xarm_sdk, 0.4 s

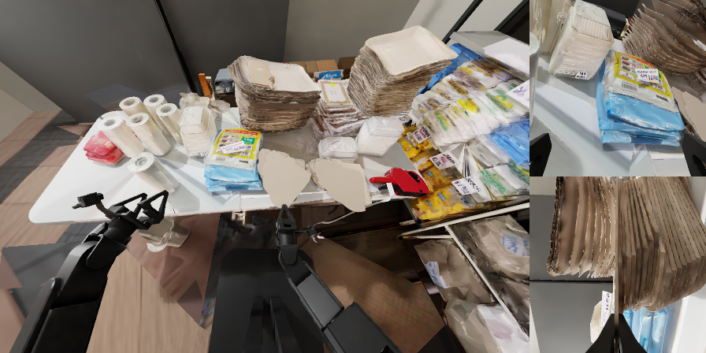R 405 -54 97, 100 1 -1, -1 0 -100, 2. L 385 354 243, 94 -21 -27, -9 -91 40, 99. Base. Camera 218 24 652, 51 0 -86, 1 -100 1
right.set_servo_cartesian([404.8, -54.4, 96.6, -90.4, -0.3, -89.2])
right.set_gripper_position(18)
left.set_servo_cartesian([385.1, 353.6, 242.9, 123.8, -61.0, 47.1])
left.set_gripper_position(845)
base.move(0.0, 0.0, 0.0)

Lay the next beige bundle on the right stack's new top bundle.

right.set_servo_cartesian([409.4, -54.7, 97.9, -90.1, -0.1, -89.4])
right.set_gripper_position(0)
left.set_servo_cartesian([385.0, 353.6, 242.6, 123.8, -61.0, 47.1])
left.set_gripper_position(850)
